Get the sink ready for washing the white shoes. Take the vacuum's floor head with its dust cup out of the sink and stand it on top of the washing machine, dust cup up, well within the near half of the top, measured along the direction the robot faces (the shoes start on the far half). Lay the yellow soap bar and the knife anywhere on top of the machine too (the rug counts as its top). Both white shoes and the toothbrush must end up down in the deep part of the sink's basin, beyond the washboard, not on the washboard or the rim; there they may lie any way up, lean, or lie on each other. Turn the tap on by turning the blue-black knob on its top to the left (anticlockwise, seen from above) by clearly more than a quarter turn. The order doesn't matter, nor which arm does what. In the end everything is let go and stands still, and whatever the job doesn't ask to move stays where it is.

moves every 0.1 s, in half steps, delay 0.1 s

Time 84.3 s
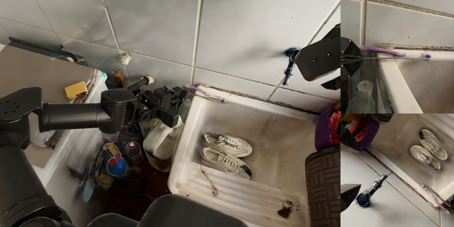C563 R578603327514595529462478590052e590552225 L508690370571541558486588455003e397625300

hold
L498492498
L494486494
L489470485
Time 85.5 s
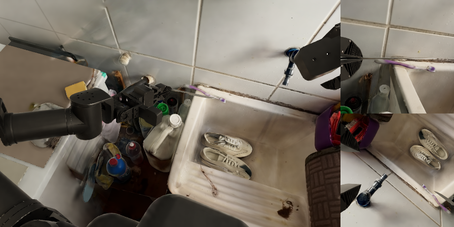C563 R578604327514595529463478590052e589552225 L490677365565544562490586450003e381619286

R478522503502510506500 L441474486492488499498
R474528502502510506494 L439474486492488499498
R472530504502512506494 L437474488492486499498
R468532502502512506492 L439474486494486500498
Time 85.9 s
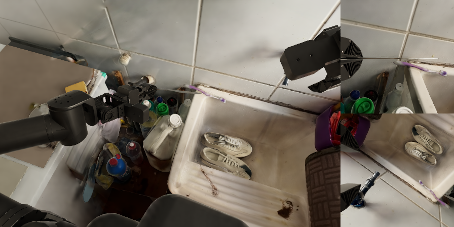C563 R574608328512595530471474592049e588551226 L477672362558549565495582443003e374618275

R466532502502512506495 L439474486494488500498
R466534502502512506494 L437476488492488499498
R466534504504514506500 L435476490494486500498
R466536504502514506494 L436478492494484500498
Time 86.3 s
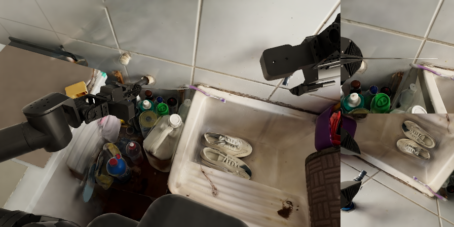C563 R567614329510594531481471594042e585550227 L463668360551553568501579438003e369617263

R466536502501512508500 L437482490492484497498
R468538504501512508494 L434484492494484498498
R470538504502512506500 L432486494494484498498
R470538506502510506495 L434488496494482498498
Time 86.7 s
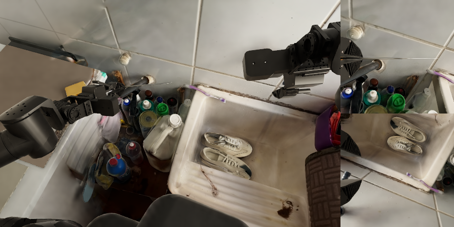C563 R561621330508594532492468595036e583549230 L448665359544556571510575435003e366617252

R470538506502510506500 L432488498494482498498
R471540508502512506495 L434492498494482498498
R471542508504510506500 L432494500494480498498
R473542508504510506500 L430498501494480496498
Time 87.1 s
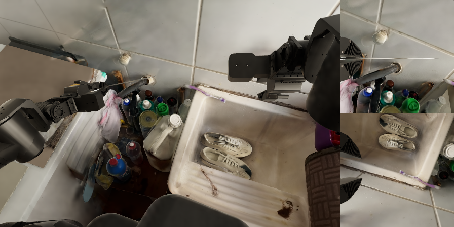C563 R555628332506594534502466594031e580550234 L434664358535559573520571433003e365618244

R475542508502510506500 L430500503494480496498
R475542510502510504500 L428502503494478496498
R477542513504510504500 L429502505494478496498
R477540515504508504500 L428502505494478496498
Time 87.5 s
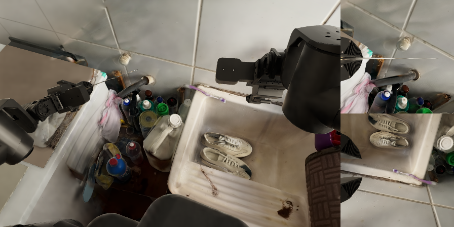C563 R550635334505593537511463592029e578552239 L420665358525562575532567433003e365618238

R479540515504508504500 L428502505494478498498
R481540517506508504495 L428502505496478498498
R483542517506506504495e508526533 L429502505496480496498e501514488
R485542517504506504495e510530535 L428504503494478496498e503514490
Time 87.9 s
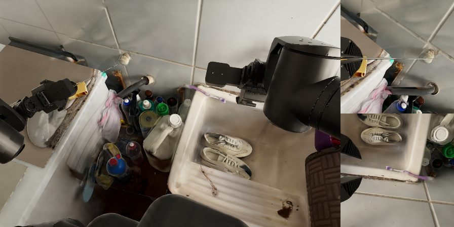C563 R546643338505591540517459590027e576555245 L405665359515564575544564437003e365619235

R485542517504508506500 L430506503494478496498
R485540519504506504500 L432504504494480496498
R487542517504506502500 L428502505494478496498
R489542519506506502500 L426502505494478496498
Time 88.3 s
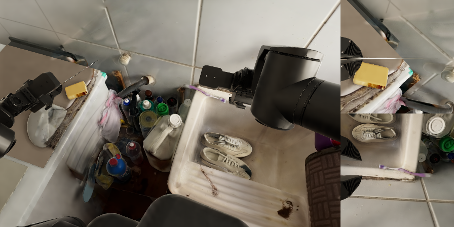C563 R543651342504590543522457587024e577560251 L390667360506567574556559442003e365621234

R489542519506506504500e508538533 L429502507494478496498
R489542519504506504500e510540533 L429504505494478496498
R489544519504506504500 L431502508496480496498
R489542521506506502500 L431504506496480498498
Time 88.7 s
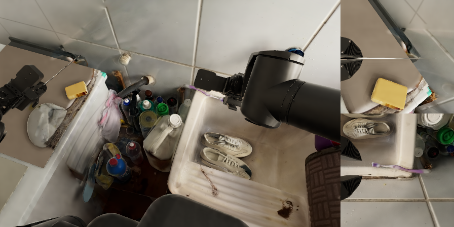C563 R541658346504588547527453584024e577566257 L375668360497570571566555449003e365621236

R489544519506504502500 L433506506494480498498
R489542519504504502500 L440512504496482496498
R489542519504506504500 L442516504496484496498
R489542521506506504500e506550528 L452530501496488498498
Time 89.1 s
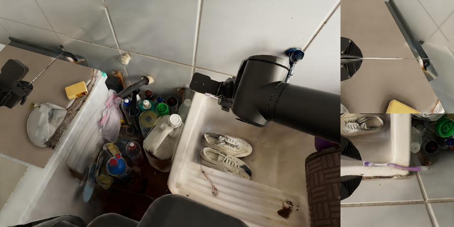C563 R539666351505586551531450581024e576573262 L362669361489573568574551457003e365621238

R489544521506506504500e508556529 L462536502496492500498
R487542517504506504500 L476544498
R491534515504504502500 L486540499
R493524510 L492532497
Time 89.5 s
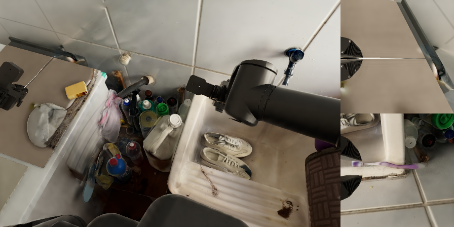C563 R537674355505584555535447578024e577581267 L355676361486574566577550460003e365622239

R495520508502502502500 L492526497
R495516508e507532510 L494522500
R496516506502502502500e509534511 L494522498
R496514504 L496518498
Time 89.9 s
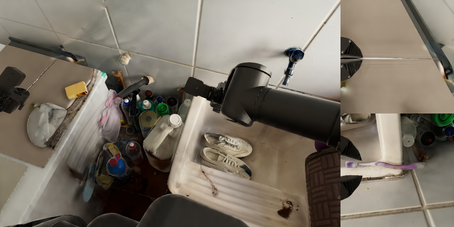C563 R536677357505583556536446576024e577585269 L353681361486574565577550460003e365622239

R500512504 L496516498
R500508504 L498510500
R498508504502502500500 L498510500
R498510506e503526508 L498512500
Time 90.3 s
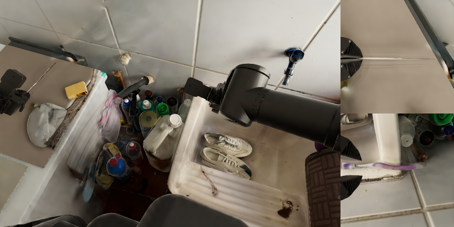C563 R536679358505582557537446576024e577588270 L352683361486574565577550460003e365623239

R496512504e506528506 L498512500
R498508500 L500508500500500500527
R500504500 L500504500500500500527
L502502500500500500522
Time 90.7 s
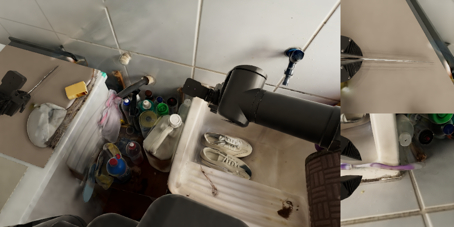C563 R535680358505582557537445575024e578591271 L352685361486574565577550460013e365623239

L502502500500500500508
hold
hold
hold
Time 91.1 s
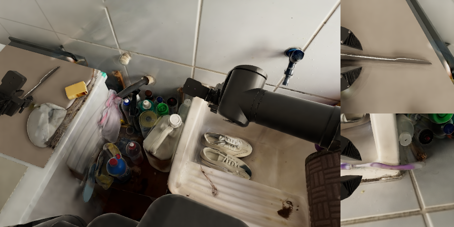C563 R535680358505582557537446575024e578591271 L352685361486574565577550460028e365623239

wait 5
R500508502500502500500 L504490498
R500514506 L508482499
R499526510500504500500 L518456497
R499534514 L525438492
R497526508 L518452497
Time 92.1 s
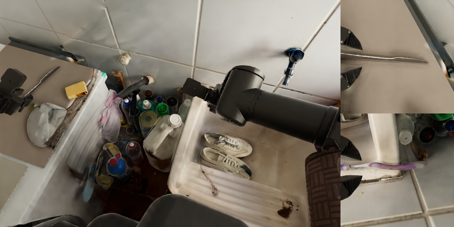C563 R535684360506582557539446574024e577594272 L354680360486575565577550460028e365623238

R499518508e502526506 L518452497
R499514512e502528506 L521448491
R499520508 L524438496
R500510504 L512466497
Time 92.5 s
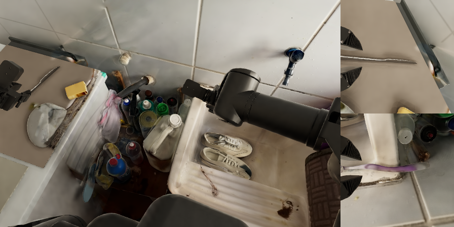C563 R536688362507582557539445574024e576598273 L359670358486575565577550460028e365621238

R496506504 L510472499
R496508504 L512470497
R498508504 L514466499
R500508502e504520502 L512472499
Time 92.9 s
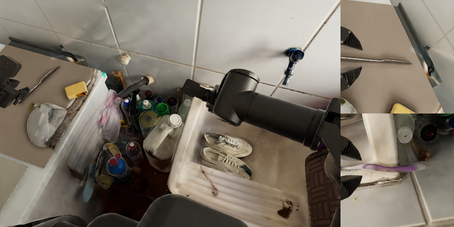C563 R536689363507582557539446574024e576600274 L361664357485575565577550460028e365621238

R498506504e504522502 L508478499
R496506500 L506480500
L504488502
R500502502 L504488500
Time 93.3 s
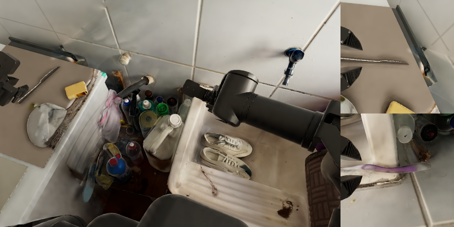C563 R536690364506582557539446574024e576603274 L363661357486574565577550460028e365620238

L504488498
R498504502 L506484500
R498504502e502516500 L506486500
R498504500e504518500 L504488500
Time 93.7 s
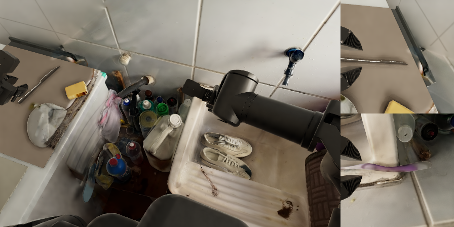C563 R536690364507582557539445574024e576603274 L363659357485575565577550460028e365620239

R498504498500502502476 L502494500
R496502498500500500476
R498500502500500500484
R498498502500500500492
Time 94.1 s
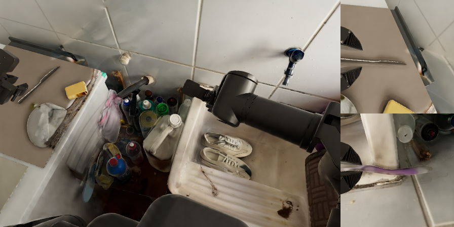C563 R536691364507582557540446574009e576605274 L364658357486574565577550460028e365620239

R500498502500500500492
R500500500500500500492
hold
hold
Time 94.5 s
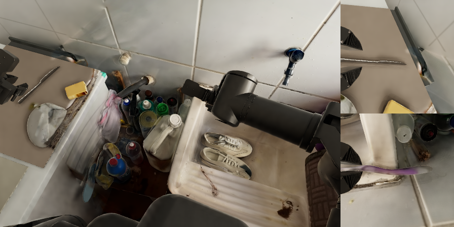C563 R535690364506582557539446574009e577605274 L364658357486574565577550460028e365620239

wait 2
R500492494
R501486490
R495468478
R492452469
R494448462500502500492
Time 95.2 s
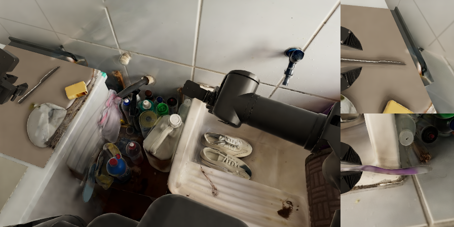C563 R536687360507582556540446574009e578603273 L364658357486574565577550460028e365620239

R501452456498506502492
R515470451496512502492
R527482450496518504492
R536500446492524503492
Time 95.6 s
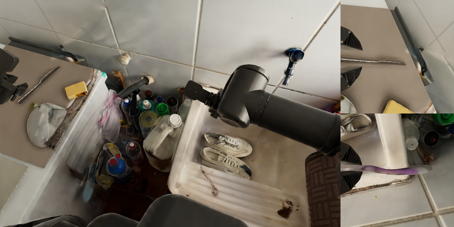C563 R538680351510583554546448572009e583600271 L364658357486574565577550460028e365620239

R542510447490526503492e521492487
R543514449490526505492e521482485
R553510451492528503492
R549510449490528503492
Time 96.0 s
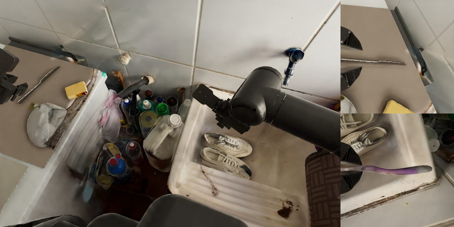C563 R546682339517588545560455566009e588599268 L364658357486574565577550460028e365620239

R546512447490528503491
R547514451492528501491
R549520451492528501491e526484478
R549526453492528501491e523488479
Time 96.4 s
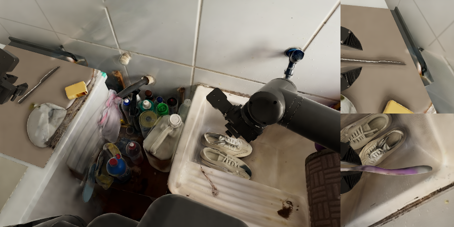C563 R555685328523591535574461555009e593599264 L364658357486574565577550460028e365620239

R551528457494526500491
R547538459494526500491
R545544461494526498491
R542550465496524498492
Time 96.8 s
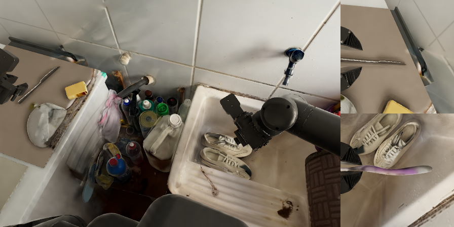C563 R565691320529592526583462541009e598599260 L364658357486574565577550460028e365620239

R540552469496522498492
R538556470496522498491
R538558472498522496491
R540560477498522496491
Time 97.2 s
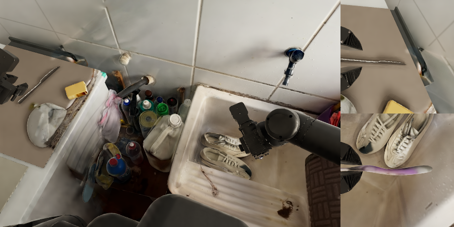C563 R573701315535592519588461528009e602604258 L364658357486574565577550460028e365620239

R537564478498520496491
R539562481498520494491
R537564478498522494491e500526502
R537562480500522494491
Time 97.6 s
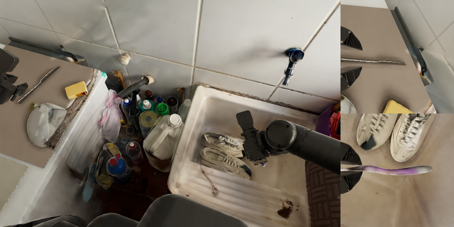C563 R581713311540591513590458515009e603611257 L364658357486574565577550460028e365620239

R537562480500520494491
R539564481498520494491
R539564481498520494491
R535562482500520494491
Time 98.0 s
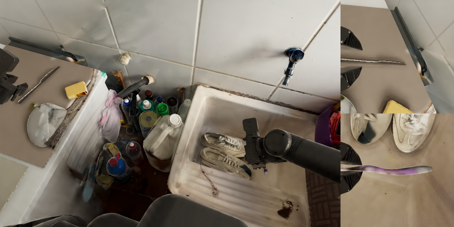C563 R589726308545589507589454501009e603618257 L364658357486574565577550460028e365620239

R535560482500518496491
R535560484500516496491
R533558486500516496491
R529558488498512496491
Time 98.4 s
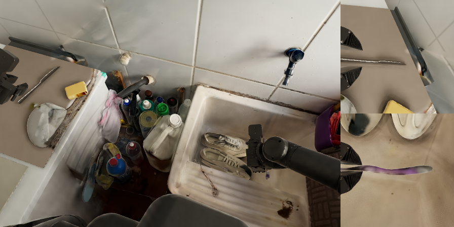C563 R596738305549587502587452490009e601625257 L364658357486574565577550460028e365620239

R527556492498510496492
R516536497500506498491
R514530499
R514532503
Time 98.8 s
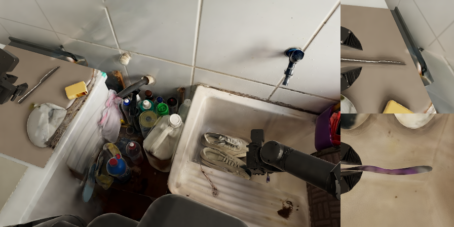C563 R600747303550586498585450486009e599631258 L364658357486574565577550460028e365620239

R512530501
R510524501
R508520503
R506518498
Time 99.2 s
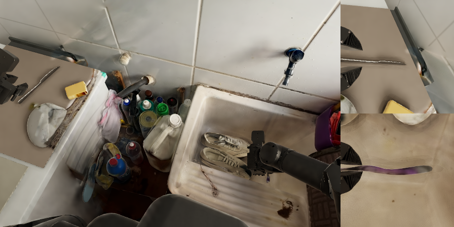C563 R602752304550586499585450485009e597634258 L364658357486574565577550460028e365620239

R504516498
R506514500
R504510500
R504510500
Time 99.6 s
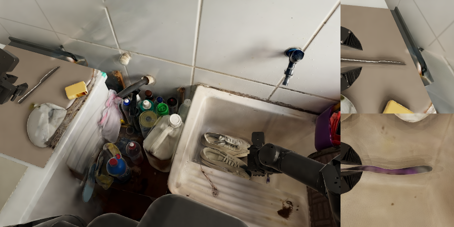C563 R604755304550586499585450485009e596636259 L364658357486574565577550460028e365620239

R504512500e490502507
R502510500
R504502504500500500518
R502498506502500500518
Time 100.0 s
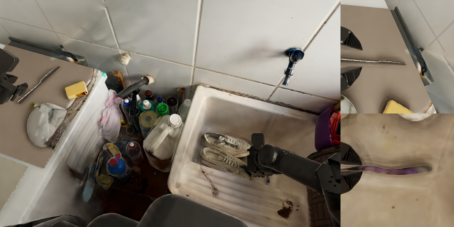C563 R604757303550586498585450486010e594637259 L364658357486574565577550460028e365620239

R500498504502500500515
R500498502500500500506
R502498502
hold
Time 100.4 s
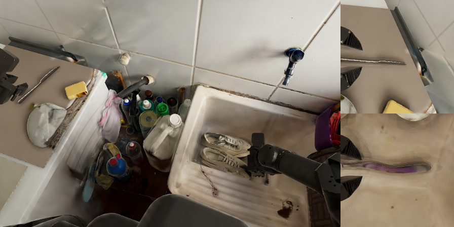C563 R604757303550587498586450485026e594637260 L364658357486574565577550460028e365620239

hold
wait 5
R496492502
R492484501
R482466501
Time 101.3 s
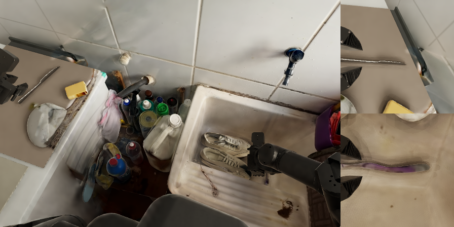C563 R604756304550586498585450485026e595636260 L364658357486574565577550460028e365620239

R472454500
R462436504502496502500
R456426501502494504500
R452414501502492504500
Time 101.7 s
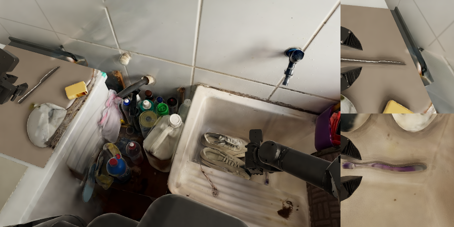C563 R598745303550587499586450487026e598630259 L364658357486574565577550460028e365620239

R448406501504488504500
R446402500504486506500
R446402498502486506500
R446402500504486506500e508428497
